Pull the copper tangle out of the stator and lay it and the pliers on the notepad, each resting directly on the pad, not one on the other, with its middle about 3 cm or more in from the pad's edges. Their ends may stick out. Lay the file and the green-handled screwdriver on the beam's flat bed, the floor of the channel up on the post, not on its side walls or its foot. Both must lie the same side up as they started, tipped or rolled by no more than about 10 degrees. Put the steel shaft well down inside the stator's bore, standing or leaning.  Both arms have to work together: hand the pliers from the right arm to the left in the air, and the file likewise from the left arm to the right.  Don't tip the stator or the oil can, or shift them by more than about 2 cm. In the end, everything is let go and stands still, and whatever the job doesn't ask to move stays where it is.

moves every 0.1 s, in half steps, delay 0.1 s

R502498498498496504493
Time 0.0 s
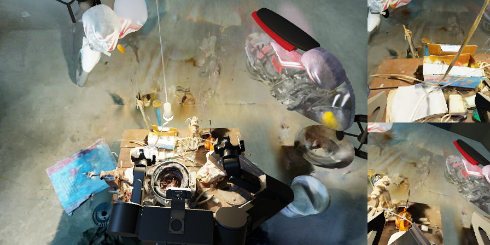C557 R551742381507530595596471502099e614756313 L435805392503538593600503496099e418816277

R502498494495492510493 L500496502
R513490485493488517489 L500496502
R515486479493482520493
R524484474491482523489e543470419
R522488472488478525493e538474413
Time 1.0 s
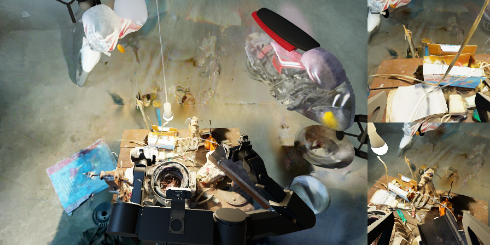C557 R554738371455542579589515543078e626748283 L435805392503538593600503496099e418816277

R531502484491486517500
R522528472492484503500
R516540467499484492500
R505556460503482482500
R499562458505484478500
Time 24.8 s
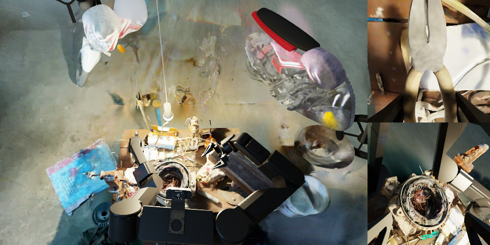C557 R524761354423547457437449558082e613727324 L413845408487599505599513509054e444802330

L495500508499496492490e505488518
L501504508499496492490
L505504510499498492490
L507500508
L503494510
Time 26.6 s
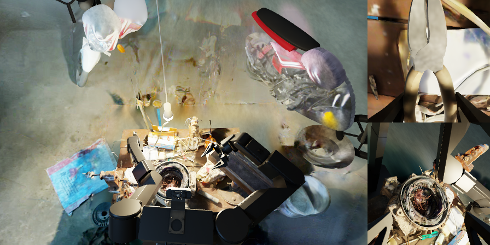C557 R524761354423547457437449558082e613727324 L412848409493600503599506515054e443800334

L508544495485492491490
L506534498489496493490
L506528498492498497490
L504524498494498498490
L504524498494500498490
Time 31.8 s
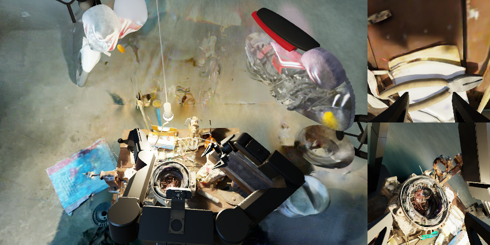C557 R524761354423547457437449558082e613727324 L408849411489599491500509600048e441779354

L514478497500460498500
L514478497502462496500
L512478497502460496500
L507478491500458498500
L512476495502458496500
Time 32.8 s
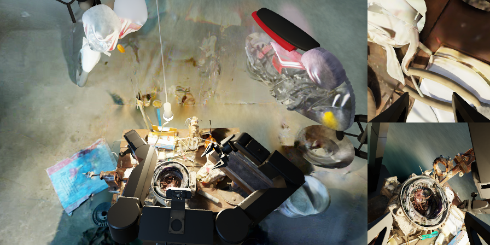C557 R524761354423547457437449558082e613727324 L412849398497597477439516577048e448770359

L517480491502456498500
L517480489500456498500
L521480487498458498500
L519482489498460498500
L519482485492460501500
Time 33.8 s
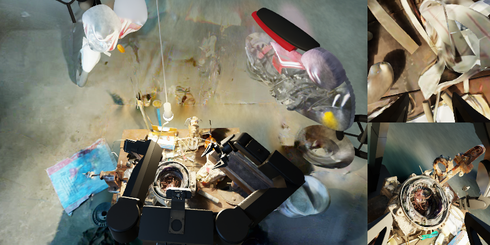C557 R524761354423547457437449558082e613727324 L418849380508590458402516515048e458761361

L523480482486464505500e524492496
L525480486488466505500e528500494
L512488473483474511500
L510498467482472507500
L510498477490478503500
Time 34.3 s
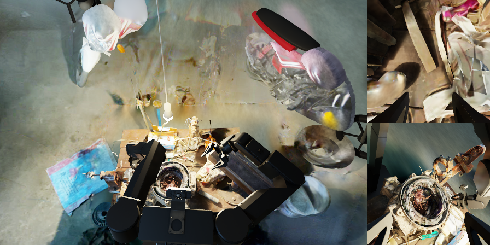C557 R524761354423547457437449558082e613727324 L422847374515585449401510488048e462760361

L509498485494482500500e515516489
L507494487492482503500e515520487
L499498482491492509500
L506512472490488503500
L504514474492490501500
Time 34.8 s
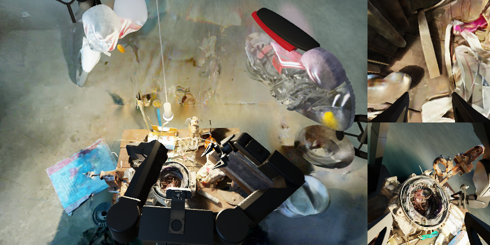C557 R524761354423547457437449558082e613727324 L423844373520583447404507474048e464761360

L506514474492490501500
L506512472490486503500e509522487
L506512476492490501500e509522487
L500516474494500502500
L499516478
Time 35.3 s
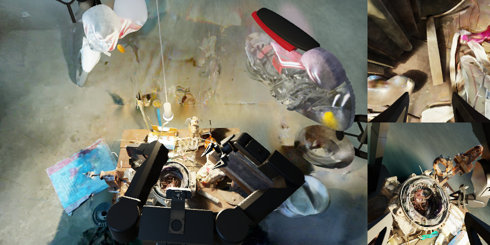C557 R524761354423547457437449558082e613727324 L425844372524581446406506467048e465761360

L497514480
L497514482
L497514482
L499512484
L499506492
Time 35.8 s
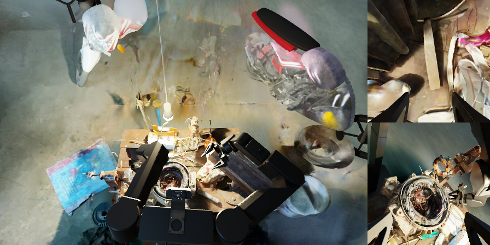C557 R524761354423547457437449558082e613727324 L424846369523580445406505467048e465763359

hold
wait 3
L504508496498500500500
L505516492496500500500
L511532485494498500500
L517544485492498501500
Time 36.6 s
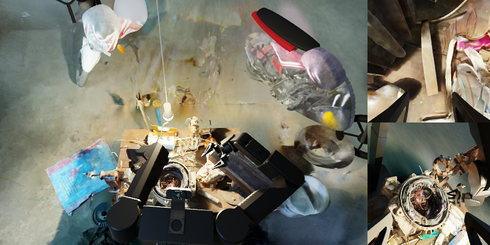C557 R524761354423547457437449558082e613727324 L424848367523579443406502466048e465765358

L519546483492498499500
L519544485494498496500
L513532491e497532482
L510526495498500498500e497528484
L497522492
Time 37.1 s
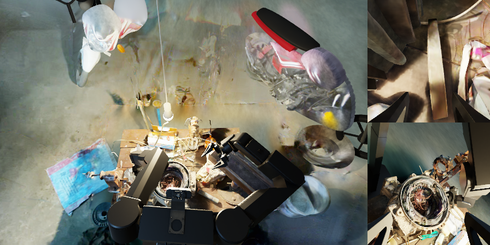C557 R524761354423547457437449558082e613727324 L428858363524576440407500463048e465772354

L506518498
L504514500500500498500
L504520496
L506524496
L510528493
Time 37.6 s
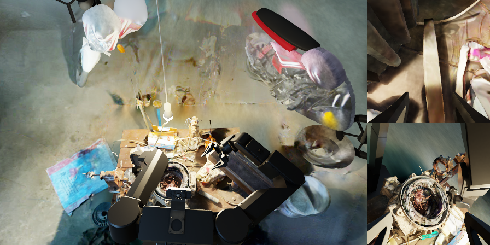C557 R524761354423547457437449558082e613727324 L427858363524575438407499463048e464775353

L509530491e499526482
L511522489e503522484
L502508500500504500495
L505500510502502500495
L505498510502502500490
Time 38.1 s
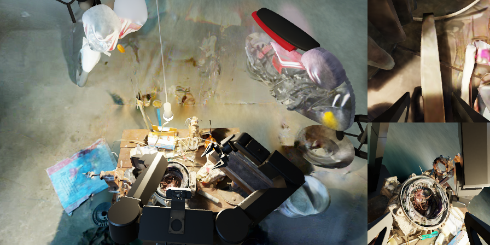C557 R524761354423547457437449558082e613727324 L428863360525575439407500463043e463778350

L505498508502502500490
L505498508502502500490
L503496508500502500490
L500496506500500500490
L500498506502500500490
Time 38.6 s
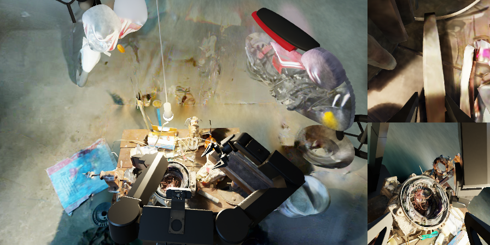C557 R524761354423547457437449558082e613727324 L429863361524575439407500463021e464778350

L498498504502500500490
L498496504500500500490
L498496504500500500492
L498498504502500500495
L498498504502500500495
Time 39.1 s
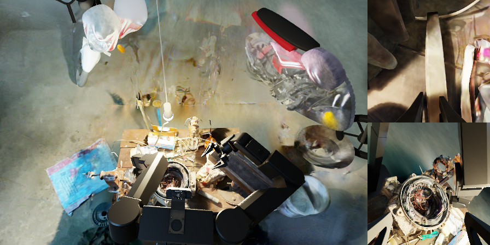C557 R524761354423547457437449558082e613727324 L429863361524575439407500463016e464778350

L498496504500500500505
L500498504
L500498504
L500498504
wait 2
R498502500504498502492 L500496502
R494504502510494501492 L500494502
R490512505520490499485 L498488500
R484512503526484500485 L498482500
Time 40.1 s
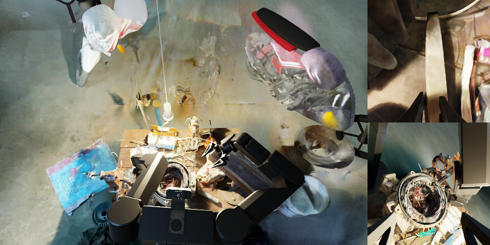C557 R524762356423550460436444553070e613727324 L429863361525575439407501464016e464778351

R480512499530480500485 L496470506502498500500
R474512502534478500485 L499458514504498498500
R474512500534478500488 L498444526508498495500
R474514500532478500494 L496438530510496493500
R474514498532478500500 L494434528512494493500
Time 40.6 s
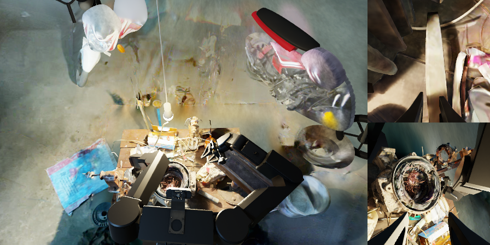C557 R520765360429563468430432522045e612727326 L427855361528575440407505463016e465773353

R474514500534478500500 L490434527514494493500
R474514500534478500500 L486432529512490497500
R476514500532478500500 L484430533512488499500
R470516498532478500500 L481428539512484503500
R466520498532478500500 L479428544513482507500e492428535
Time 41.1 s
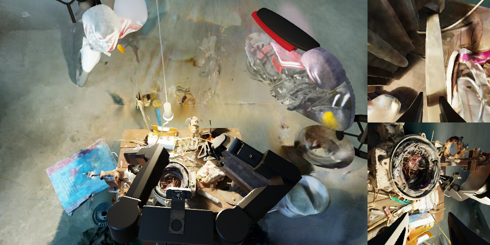C557 R517768363434571478428431492045e609727329 L424844364532579447409509459016e465764358

R448526499532478498500 L475426548513482511500e492426533
R432532501532480498500 L469422550513480511500
R420534495526478498500 L469432544511482513500
R419536491520480499500 L470440538509484513500
R427536495518484499500 L474444538511486511500
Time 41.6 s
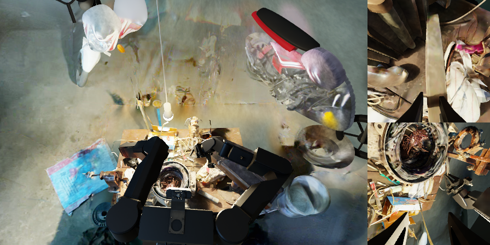C557 R501774368438578493430440461045e600729339 L418830372530585456416502447016e465751363

R427536495518486499500e445508548 L477444542511486509500
R426536497520486499500e441506548 L477442540511486509500e491442517
R428534499520484495500 L477442540511486509500e491440517
R428524503522484497500 L480440537511484507500
R429526511524486498500 L484448533511486507500
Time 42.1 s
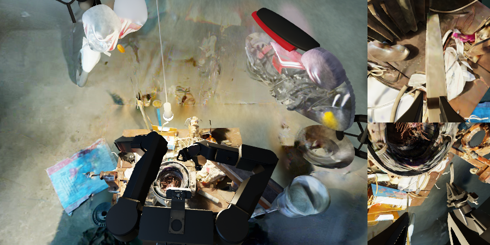C557 R484781370439580503434452443045e587731349 L413821379527589464422498437016e464744365

R430526509522488499500 L486452529509486507500
R428530507522488497500 L488452533511484507500
R426534505522488497500 L490450537511484507500
R428532505520488497500 L492452533510486505500
R430532507520488497500 L496456532512486503500e498452506
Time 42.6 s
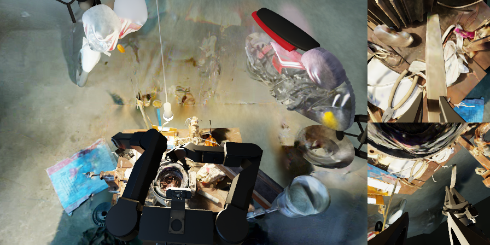C557 R469786373440579514439465429045e572733357 L411815383525592470430496429016e464739366

R430534509522488497500 L500456532512484503500e500450504
R430534509522490497500e421498523 L506456530510484501500
R428536505520490497500e417498522 L506462526510484501500
R430534507522488495500 L506466526510484501500
R431526515524488496500 L506464526510486501500
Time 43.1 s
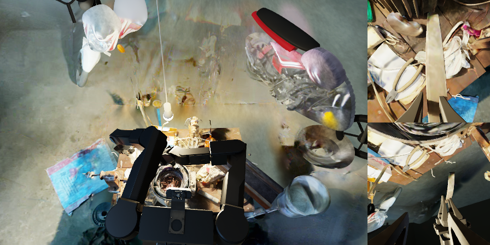C557 R453793376440576525444482419045e555733362 L410810387525594478441497420016e464733367

R439524512522490497500 L508468526510490501500
R451522509516492497500 L509470521508492499500
R458518505512494497500 L509474519508494499500
R466518504510496499500 L507474520508494499500
R470516498508494499500 L509476515506496500500
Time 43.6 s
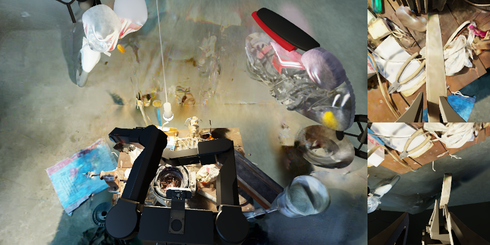C557 R442796380439572533449495414045e542734364 L410807389525595482446498416016e464731367

R480514495504496498500 L509478515506498500500
R482514495504496498500 L509478515506498500500
R480512493504496500500 L507476516508496499500
R480514493504496500500 L507476518508496497500
R479514491504496500500 L507476516506496498500
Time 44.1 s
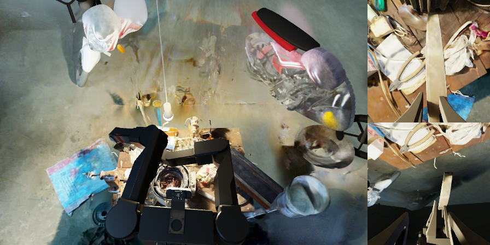C557 R438797381439571536450500414045e538734364 L410806390525595484448499415016e465730367

R479516491504496498500 L507478516506498500500
R481516489 L507478518506498500500
R487514489 L507478518506498500500
R491510491 L507478518508500499500
R493510490 L507478516508500497500
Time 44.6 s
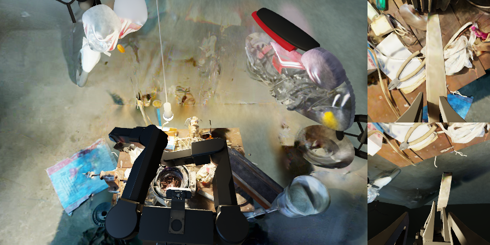C557 R436798382439570537450503413045e535734364 L410806390525596484450499414016e465729367

R493512488 L507478516506500498500
R493512488 L505486510
R493508488 L502496504
R496504494
hold
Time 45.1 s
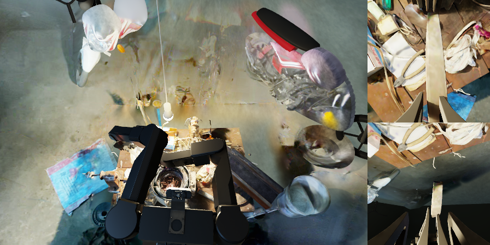C557 R436799380439571536451502413045e534735364 L411804392525596486449501414016e465728367

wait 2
R494506500
R488514501
R478526505498500500500
R472534508496502500500
R483524509
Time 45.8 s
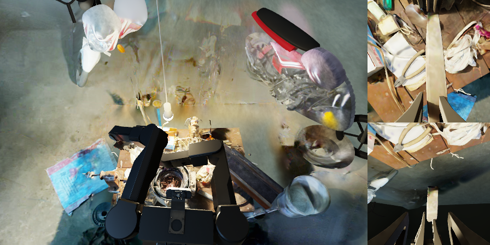C557 R431804381439571535451501413045e531738363 L411804392526596487449501414016e465728367

R487520509
R487518511498502502500
R483522511e488528495
R488518507
R490510507
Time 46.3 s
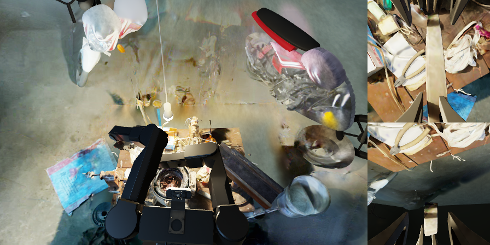C557 R428810382439571534451500413045e527742362 L411804392526596487449501414016e465728367

R489500511
R487502509
R488506507
R490506507
R493504509e498520496
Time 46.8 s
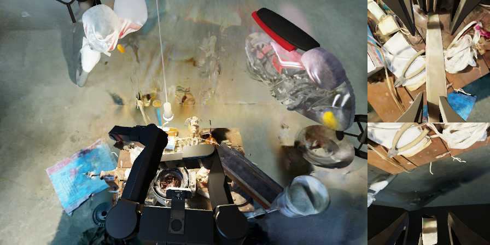C557 R426811383439571534451500413045e525745361 L411804392526596487449501414016e465728367

R494500506500502500492e502518496
R496498502496504502492
R498492504498502502485
R496488504500502502485
R498490506500502502485
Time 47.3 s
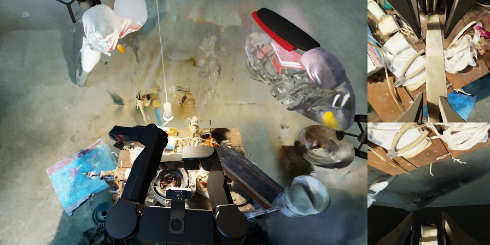C557 R425812383439572534451500413021e525747361 L411804392526596487449501414016e465728367

R498492502500500502486
R498494502500500502488
R500496502500500500491
R500498502500500500495
R500498502500500500495
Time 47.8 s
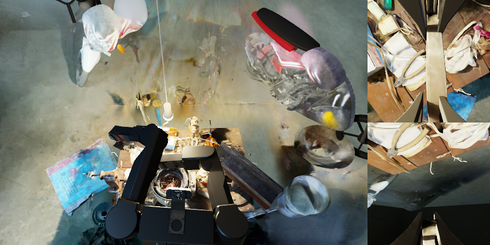C557 R425812383439571535450500413013e525747361 L411804392526596487449501414016e465728367

R500498502500500500495
hold
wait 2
L500500500500500500534
L500500500500500500534
L500500500500500500524
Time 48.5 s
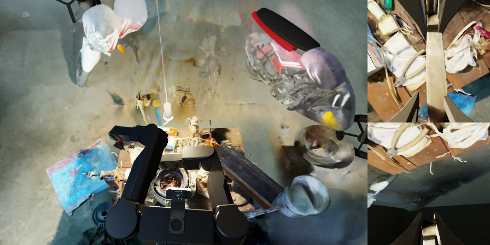C557 R425812383439571534450499413013e525747361 L411804392526596487450501414046e465728367

L500500500500500500506
hold
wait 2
L496490502
L494478502
L486456507
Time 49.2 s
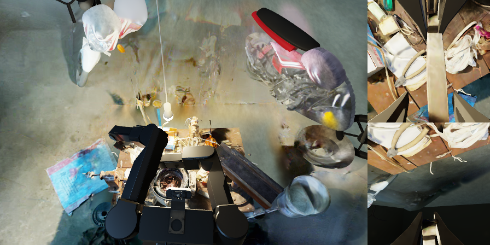C557 R425812383439571534450499413013e525747361 L411802392527596487450502414049e465726367

L481442509
R518494499498502498490 L475438516504506506496
R534488498e536500504 L479444521508512505500
R556478492496502496490e559492508 L485466521510514505492e490464501
R570476493494502494490 L490482525512516505495e492472501
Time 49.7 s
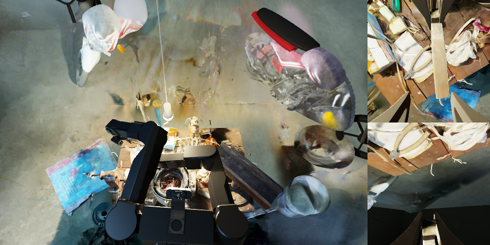C557 R431810383442574534449499414013e530746362 L409790396523597490443505418043e465720367

R563472488494500496490 L498490524514516501500
R561468488494502496490 L497498522512518503495
R563470482492502497490 L497498520510518505495
R569470483494500496490 L497498522512518505500
R549478489496500496490 L497498514508512503500
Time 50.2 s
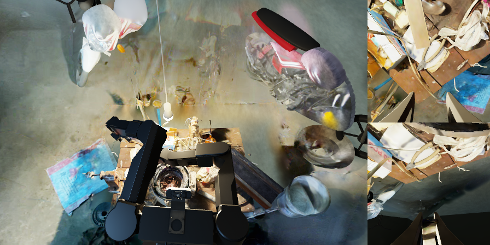C557 R448804383447579532447498415013e544740363 L409789403521598499431514429035e464717366

R547478489496502496490 L497498514506512504500
R553476484492502497490 L497496520510516505500
R569470483492500497490 L498496524513518507500
R556478496e548466495 L495498516508512505500
R551478491496502496490e542464493 L495498514508514505500
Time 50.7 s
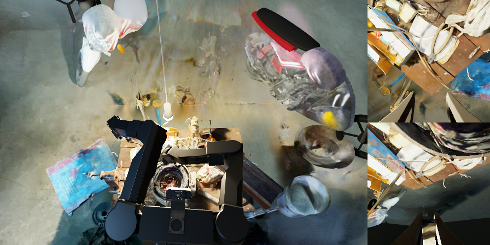C557 R462799383451582530443496418013e557734362 L409788407519598506424519438035e464717366

R555478482495500492490 L497498520510518505500
R571478479491500493490 L495500520511518507500e502524502
R560488492494502494490 L495502514506512506500e502526502
R554484492496502494490 L495512512507512508500
R557482482494500494490 L501518516508518505500
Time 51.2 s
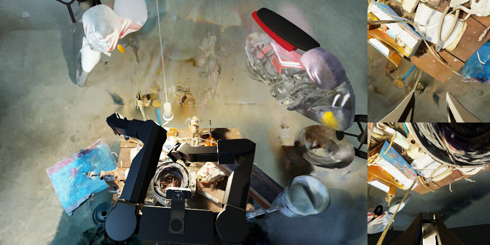C557 R475794382456586528441496419013e568726359 L409784414517597516416523452035e464717366

R571476483494502494490 L501522516508520505500
R560484492496504494490 L499528508502514506500
R551484489496502494490 L494532504500512506500
R555482480492500495490 L496536506502516506500
R573476485492502495490 L497540508505518508500
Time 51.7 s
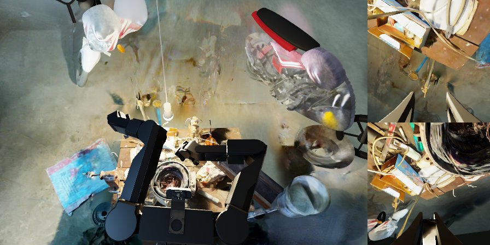C557 R489789379461589523440495420013e578720354 L411780421518595527409526468035e464718367

R558484496496504496490e540466473 L494546498498512506500
R551484491496502494490e534464476 L492548497498512506500
R559484482493500490490 L492544505502518506500
R575482483491504493490 L488546505503518508500
R560490492496504494490 L486550495496510506500
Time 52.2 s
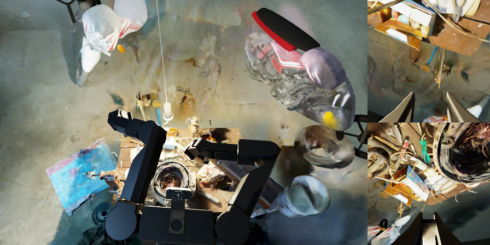C557 R504783379467592521437495423013e589713347 L412778426519592535405526484035e463720367

R551488489496502496490 L490550495496512506500
R557484482492500495490 L492546503503518508500
R577478487491504493490 L488548505503518508500
R558486496496506494490 L488554495496512506500
R552490493494504494490 L488552497496512506500
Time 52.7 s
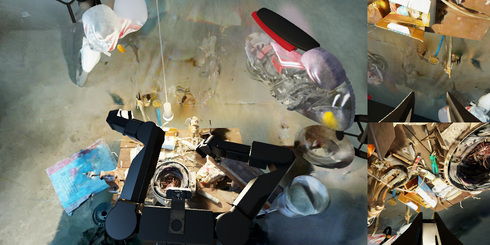C557 R519778378471594519434495425013e599708337 L413778431521589542403524497035e461724368

R559488486491502493490 L490548503501516508500
R580480493494508494490 L490550507503518508500
R558486496496506496490 L490554495496512506500
R556496494498506498490e528488462 L490554497498512506500
R563498490498504498490 L492550503503516508500
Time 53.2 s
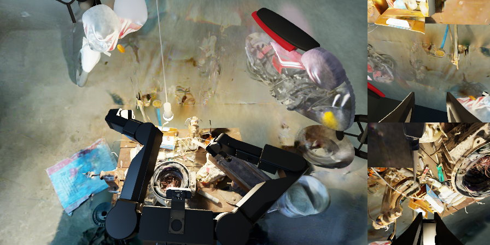C557 R531774375475596514435495424013e607705328 L414777436524585548403520512035e457728369

R583494488500508496490 L490552507503520510500
R558498492500506498490 L490554497496512506500e478540501
R551506491504504500490 L490554497496512506500e478538501
R561510486506502502490 L494544504504516506500
R585514482508506503490 L495546510505520508500
